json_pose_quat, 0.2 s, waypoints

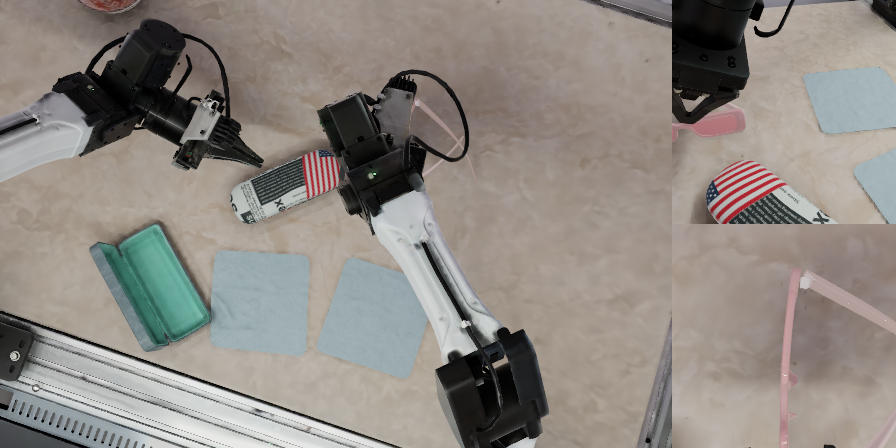R 422 -89 68, 44 -7 -89, 5 -99 10, 29. L 343 78 122, -12 -94 -33, -99 13 0, 0. Camera 165 -94 1125, 13 4 -99, 31 -95 0
{"right": {"position": [0.422, -0.089, 0.068], "rotation": [0.043, 0.972, 0.037, 0.226], "gripper": 0.029}, "left": {"position": [0.343, 0.078, 0.122], "rotation": [0.434, 0.537, -0.612, 0.385], "gripper": 0.000}}

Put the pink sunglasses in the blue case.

{"right": {"position": [0.421, -0.090, 0.045], "rotation": [0.052, 0.976, 0.042, 0.208], "gripper": 0.031}}
